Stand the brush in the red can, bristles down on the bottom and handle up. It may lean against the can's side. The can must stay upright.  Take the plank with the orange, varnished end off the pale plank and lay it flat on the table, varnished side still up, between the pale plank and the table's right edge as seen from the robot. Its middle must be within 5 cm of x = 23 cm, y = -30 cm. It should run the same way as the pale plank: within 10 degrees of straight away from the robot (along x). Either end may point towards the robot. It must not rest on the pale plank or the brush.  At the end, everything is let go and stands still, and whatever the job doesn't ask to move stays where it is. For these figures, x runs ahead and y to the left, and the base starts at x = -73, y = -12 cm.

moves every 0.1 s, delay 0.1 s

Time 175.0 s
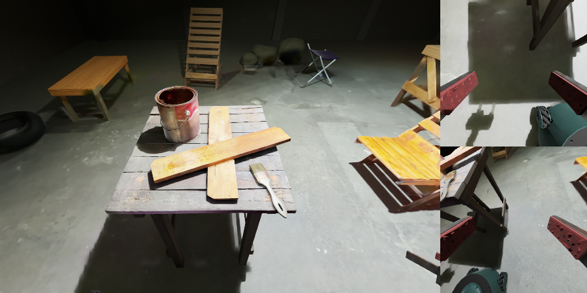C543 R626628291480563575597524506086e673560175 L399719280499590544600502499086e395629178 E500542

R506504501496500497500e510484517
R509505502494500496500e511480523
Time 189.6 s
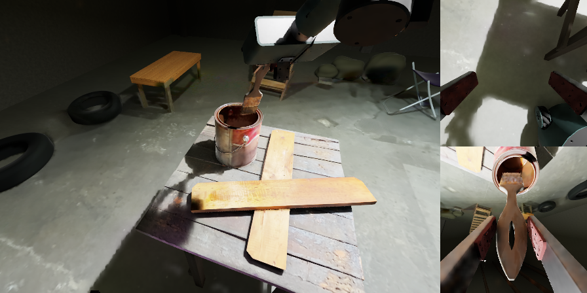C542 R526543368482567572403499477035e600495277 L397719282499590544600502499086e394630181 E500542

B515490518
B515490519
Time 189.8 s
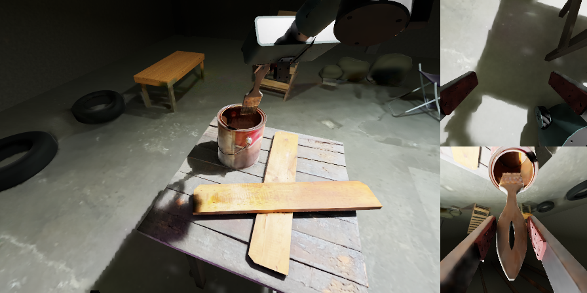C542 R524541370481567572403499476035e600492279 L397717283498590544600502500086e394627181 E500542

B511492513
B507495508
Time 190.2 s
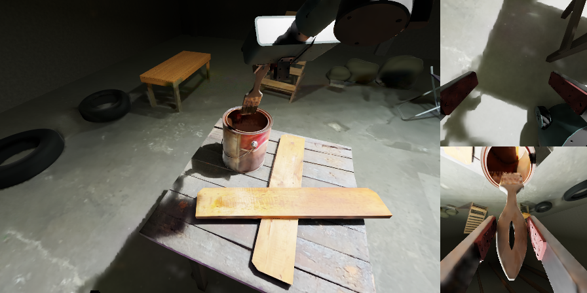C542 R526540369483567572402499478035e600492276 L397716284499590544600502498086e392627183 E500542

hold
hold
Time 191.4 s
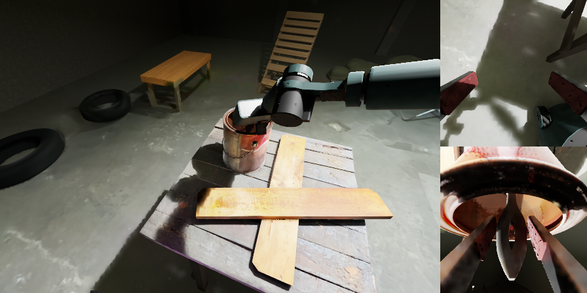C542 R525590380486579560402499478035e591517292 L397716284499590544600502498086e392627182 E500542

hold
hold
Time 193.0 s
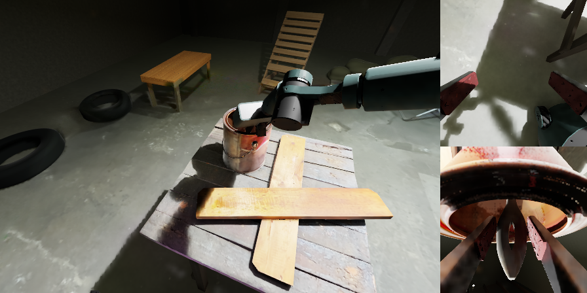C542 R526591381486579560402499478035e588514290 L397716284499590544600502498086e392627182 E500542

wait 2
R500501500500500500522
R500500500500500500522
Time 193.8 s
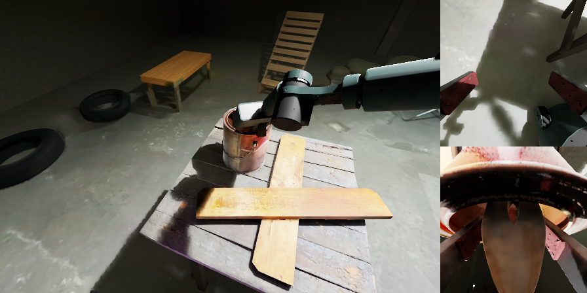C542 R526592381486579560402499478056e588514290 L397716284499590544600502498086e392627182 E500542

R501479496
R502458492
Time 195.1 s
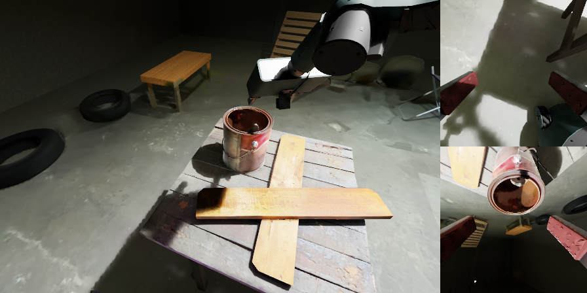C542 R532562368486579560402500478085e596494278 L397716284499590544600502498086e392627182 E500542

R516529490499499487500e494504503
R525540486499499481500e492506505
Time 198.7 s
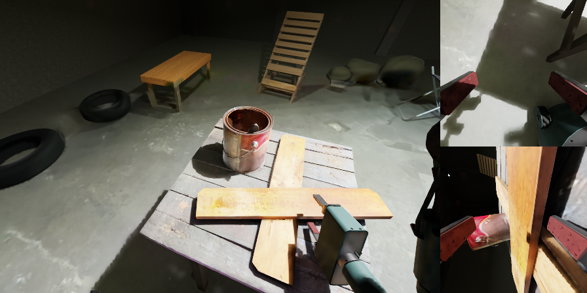C542 R565621321500537593499593463085e570530290 L397716284499590544600502498086e392627182 E500542

R500507506
R500503508
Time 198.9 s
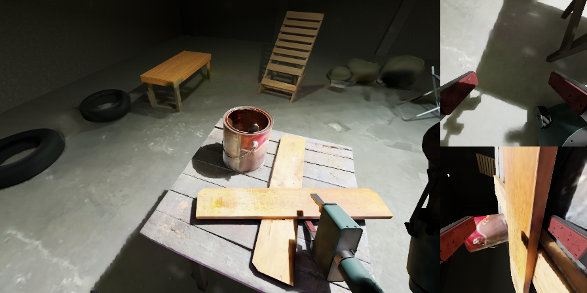C542 R565622323500537593499593463085e571531291 L397716284499590544600502498086e392627182 E500542

R500502512
R500502514
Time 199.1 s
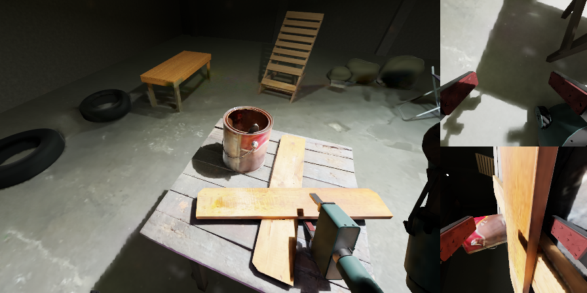C542 R565623325500538593499593462085e571530291 L397716284499590544600502498086e392627182 E500542

R500502513
R500498507501500500480
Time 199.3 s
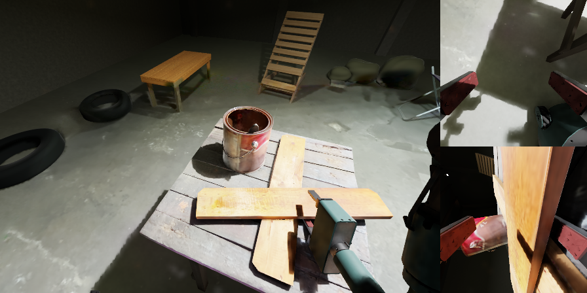C542 R566624328501538593499593462085e572530291 L397716284499590544600502498086e392627182 E500542

R500494502501500500480
R500495501500500500460
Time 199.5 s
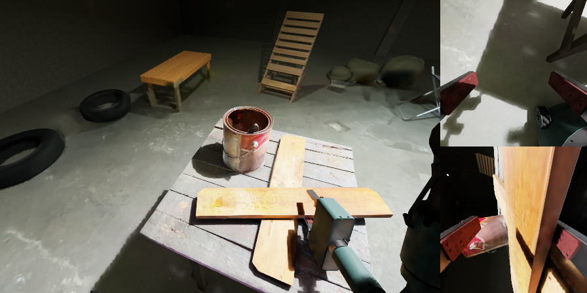C542 R566623328501537593499593463068e572529291 L397716284499590544600502498086e392627182 E500542

R500498501500500500460
R500500500500500500460
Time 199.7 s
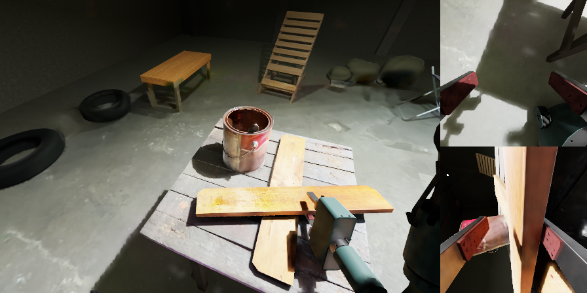C542 R566622328501538593499593462036e572528290 L397716284499590544600502498086e392627182 E500542

R500500500500500500463
R500500501500500500477
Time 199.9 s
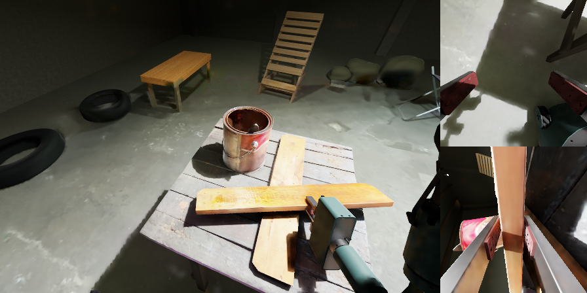C542 R566622328501537593500593463019e572528290 L397716284499590544600502498086e392627182 E500542

R500500500500500501482
R500500500500500501482
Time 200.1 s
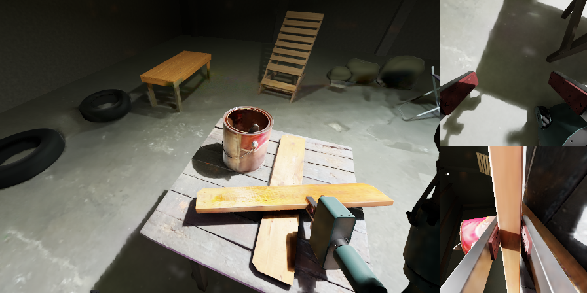C542 R566622328500537593500593463018e572528290 L397716284499590544600502498086e392627182 E500542

R500500500500500500482
R500491500
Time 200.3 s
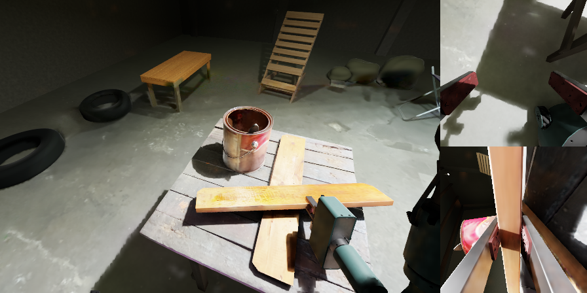C542 R566622328500537593500593463018e572527290 L397716284499590544600502498086e392627182 E500542

R500482500
R499472501
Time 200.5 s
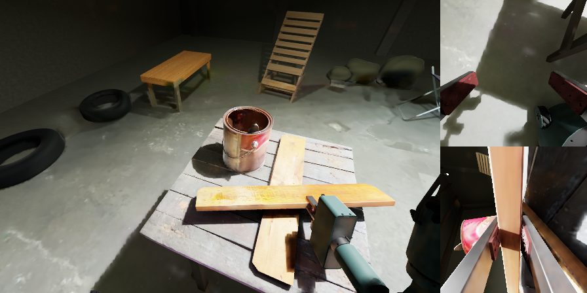C542 R566619328501538592500592462018e573524289 L397716284499590544600502498086e392627182 E500542

R499467501
R500479501
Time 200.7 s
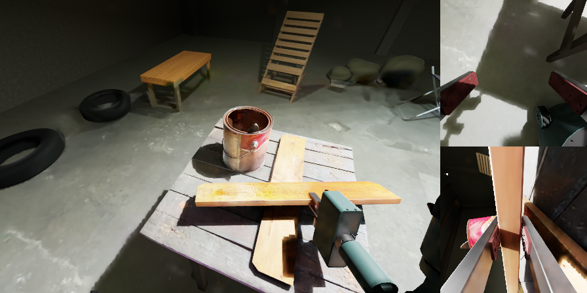C542 R566613328501538592500592462018e574518287 L397716284499590544600502498086e392627182 E500542

R500493501
hold
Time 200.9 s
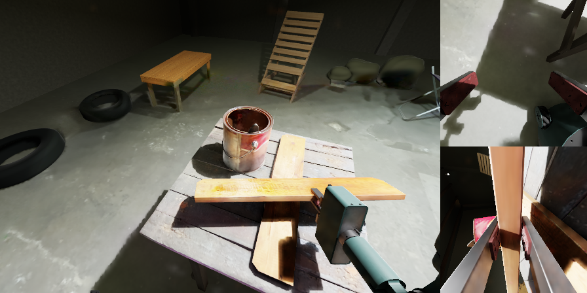C542 R566611328501538592500592462018e575515287 L397716283499590544600502498086e392627182 E500542

hold
R503497508503500501490e502504502
R512493526510498502490e508513507
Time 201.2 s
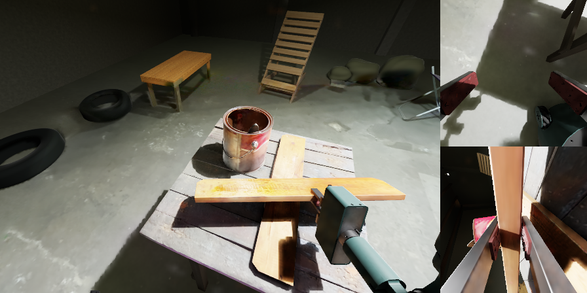C542 R566611329500537593499593463018e575516287 L397716283499590544600502498086e392627182 E500542

R521490542518494504490e514525513
R527489547521489504490e519535515
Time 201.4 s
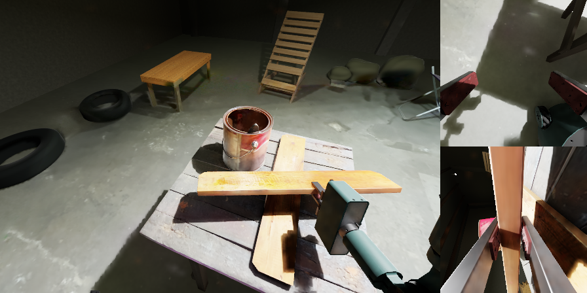C542 R570609338495524597497597476018e578521289 L397716283499590544600502498086e392627182 E500542

R527492540521483503490e523539515
R524497526517478502490e524542513
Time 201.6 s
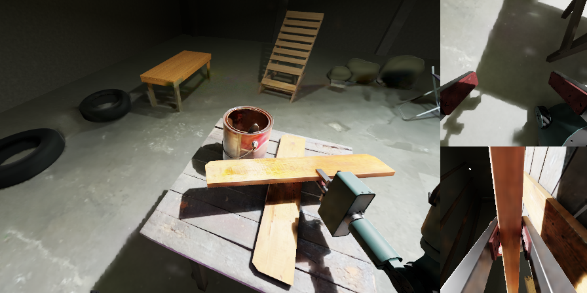C542 R576606347483508598496600491018e582529292 L397716283499590544600502498086e392627182 E500542

R518503509511477501490e523538509
R512507498506479500490e519531505
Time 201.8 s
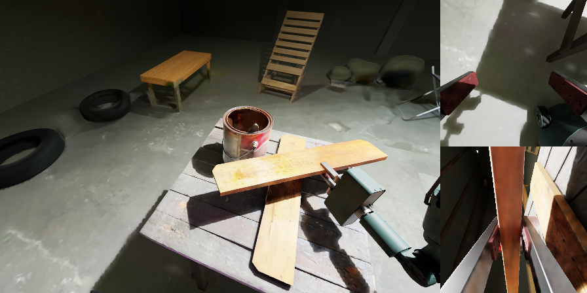C542 R580607350466499594497600499018e587537294 L397716283499590544600502498086e392627182 E500542

R507507495503486500490e512520503
R502503497501495500490e505508501
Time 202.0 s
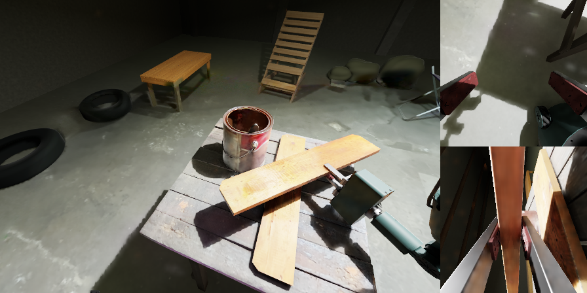C542 R582609349456498590497600501018e590541295 L397716283499590544600502498086e392627182 E500542

hold
hold
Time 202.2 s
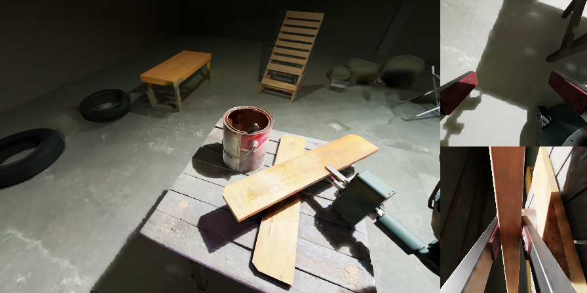C542 R582609349456498590497600501018e590542295 L397716283499590544600502498086e392627182 E500542

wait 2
R501498502501498500490e502500500
R502496505501493499490e505501500
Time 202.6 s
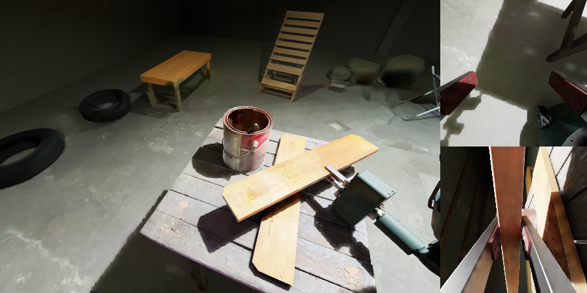C542 R581609349454497589497600502018e591542295 L397716283499590544600502498086e392627182 E500542

R504495508501487498490e509502500
R507495509501482496490e514504500
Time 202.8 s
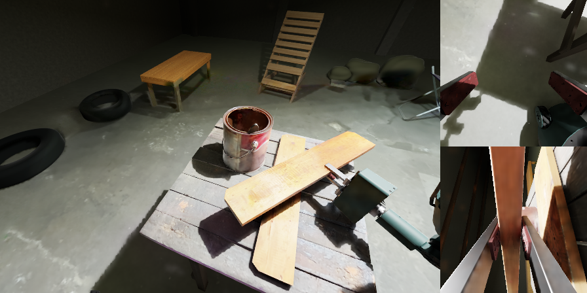C542 R582608351446497584498600502018e593543295 L397716283499590544600502498086e392627182 E500542

R510497506500478493490e517504500
R513501501496476490490e518504499
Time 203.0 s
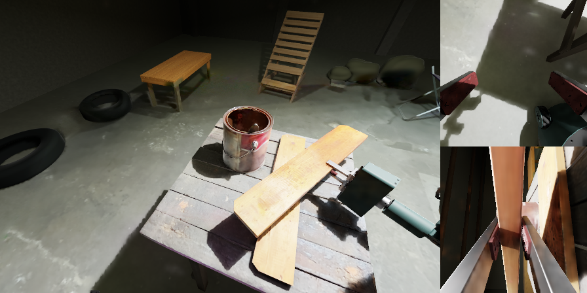C542 R584607352433500574502600502018e596543295 L397716283499590544600502498086e392627182 E500542

R516506495493475488490e519504499
R520510490490476486490e520504498
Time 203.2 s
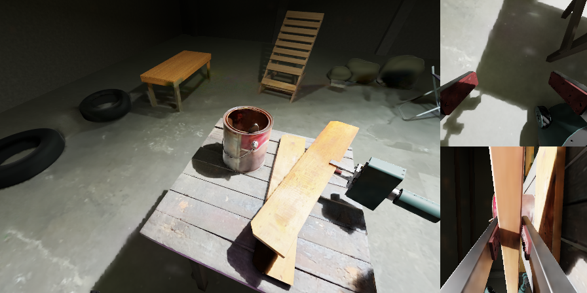C542 R587608351421510560511599498018e600544295 L397716283499590544600502498086e392627182 E500542

R524513486488479485490e518503498
R523513485489483486490e516502498
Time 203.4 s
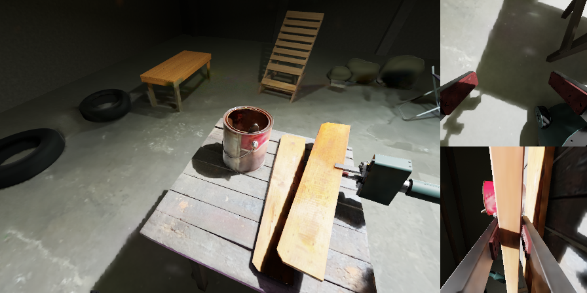C542 R592611348414524545523597492018e604545295 L397716283499590544600502498086e392627182 E500542

R520511487491487488490e512501498
R513506492494493492490e507501499
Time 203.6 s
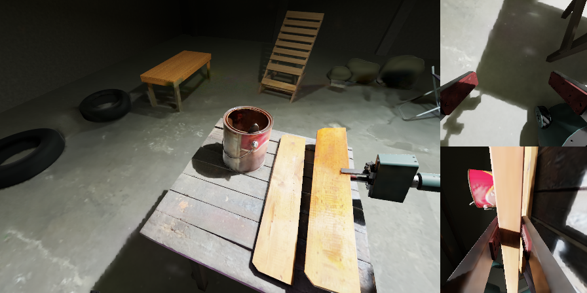C542 R597614345413535534533594488018e606545295 L397716283499590544600502498086e392627182 E500542

R505502497498498497490e502500500
hold
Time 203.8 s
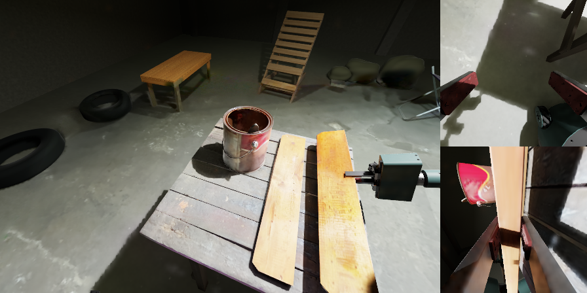C542 R598614345413538532535593487018e607545294 L397716283499590544600502498086e392627182 E500542

hold
hold
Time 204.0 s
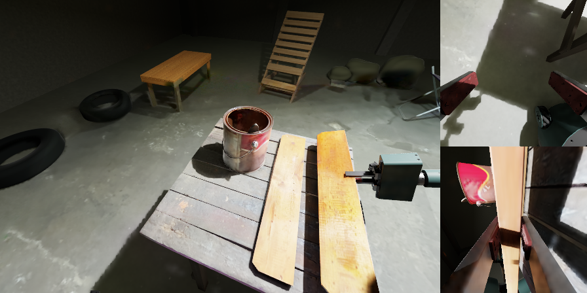C542 R598614345413538532535593487018e607546294 L397716283499590544600502498086e392627182 E500542

hold
R500506501
R500511501
R500514500
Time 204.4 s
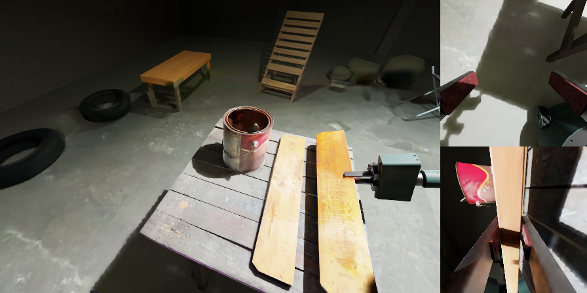C542 R598617345413538532535593487018e607547294 L397716283499590544600502498086e392627182 E500542

R500514500
R501510500
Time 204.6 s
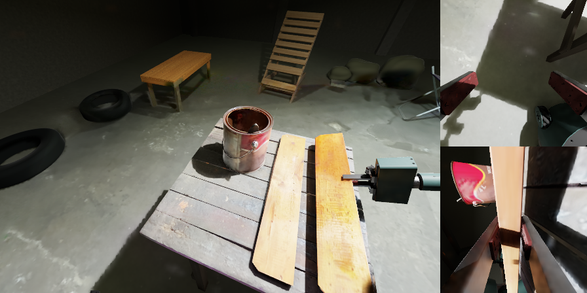C542 R598620345413538532535593487018e608549294 L397716283499590544600502498086e392627182 E500542

R501510500
R500512500500499500490
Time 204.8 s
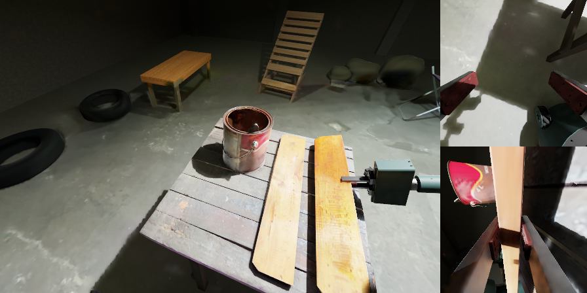C542 R598621345413538532535593487018e609551294 L397716283499590544600502498086e392627182 E500542

R500514500
R500514500
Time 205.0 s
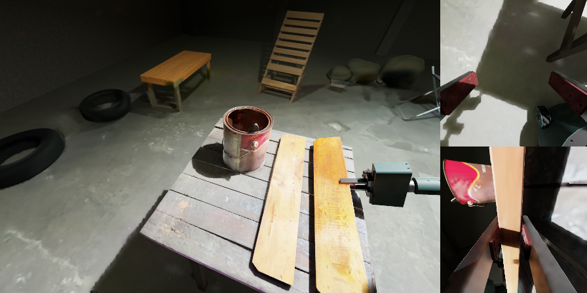C542 R598624345413538531536593487018e609553294 L397716283499590544600502498086e392627182 E500542

R500510500
R501504500501500501540
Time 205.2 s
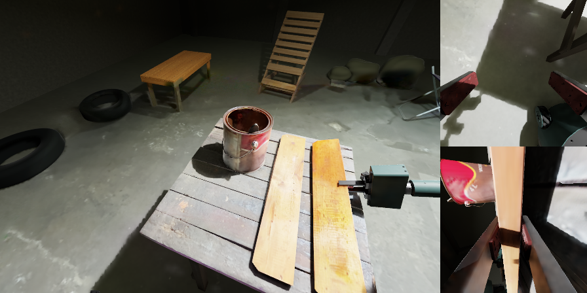C542 R598626345413537531535593488018e610555294 L397716283499590544600502498086e392627182 E500542

R501501500500500500540
R500501500500500500530
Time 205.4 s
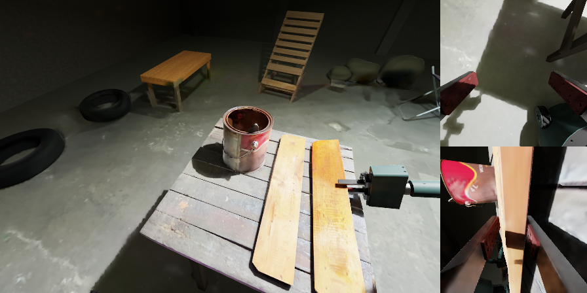C542 R598627345413537531535593487046e611555294 L397716283499590544600502498086e392627182 E500542

R500501500500500500511
hold
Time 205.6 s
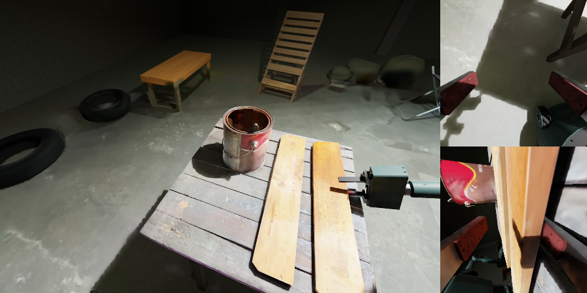C542 R598627345412537531535593487058e611556294 L397716283499590544600502498086e392627182 E500542

hold
hold
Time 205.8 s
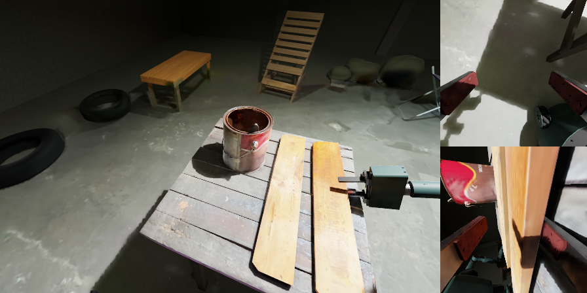C542 R598627345413537531535593487058e611556294 L397716283499590544600502498086e392627182 E500542

R506500498
R511500496
R514499495
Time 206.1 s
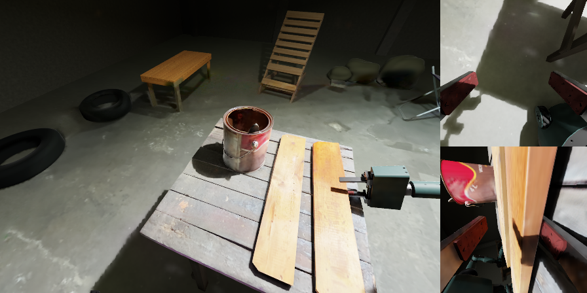C542 R600626344412537531535593488058e612556293 L397716283499590544600502498086e392627182 E500542

R514500495
R514500496
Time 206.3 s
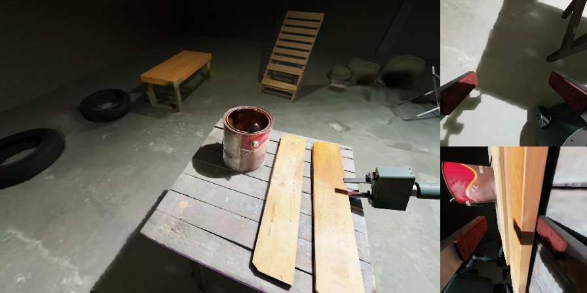C542 R603626343412537531535593488058e614556293 L397716283499590544600502498086e392627182 E500542

R513500496
R508500497
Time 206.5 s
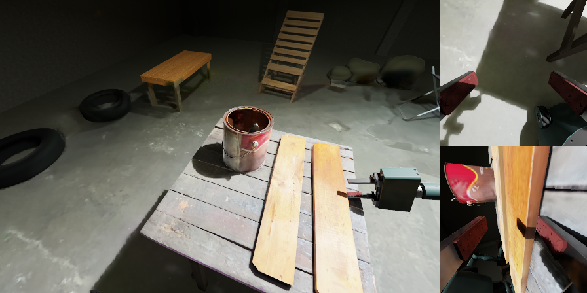C542 R606626343412537531535593488058e616557292 L397716283499590544600502498086e392627182 E500542

R509482496
R514465495
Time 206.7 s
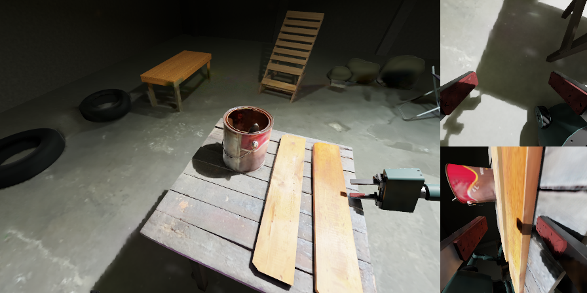C542 R607624342412537531535593488058e617555292 L397716283499590544600502498086e392627182 E500542

R516453495
R517449494
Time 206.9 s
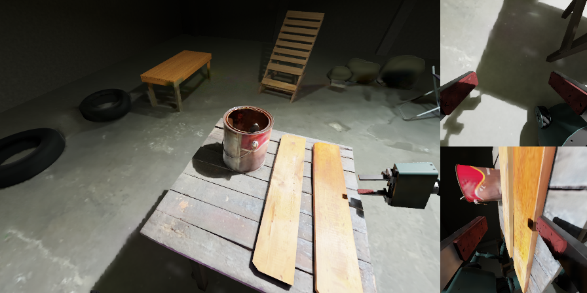C542 R611614340412537531534593488058e618549292 L397716283499590544600502498086e392627182 E500542

R510469497
R503492500
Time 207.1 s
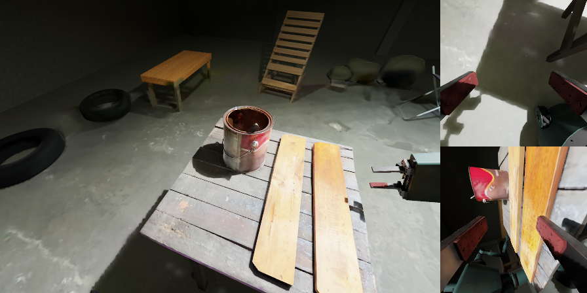C542 R614606340412536531535593489058e618544292 L397716283499590544600502498086e392627182 E500542

hold
hold
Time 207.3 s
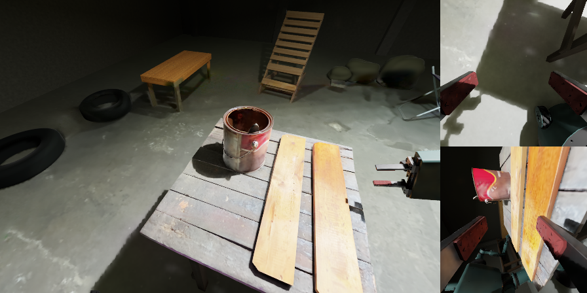C542 R614606340412537531535593488058e619543292 L397716284499590544600502498086e392627182 E500542

hold
hold
